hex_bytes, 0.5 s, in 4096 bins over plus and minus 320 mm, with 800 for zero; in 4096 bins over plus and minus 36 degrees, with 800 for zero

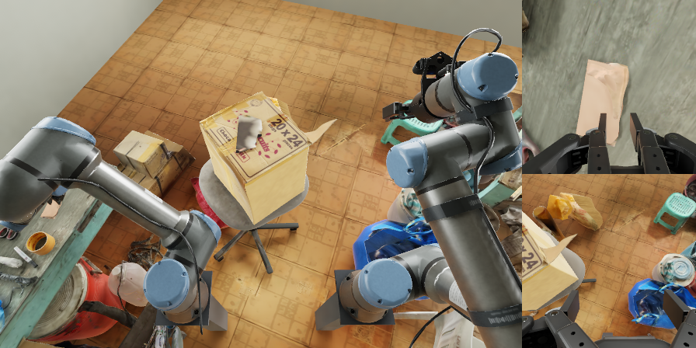R 357 631 530, -1 88 47, 100 1 -1, 87. L -857 1130 541, -19 98 0, 98 19 7, 27. Camera 1173, -2 86 50, 100 2 0

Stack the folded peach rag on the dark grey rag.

8008008008008008000117FF7F57F66337FF7FAB1B
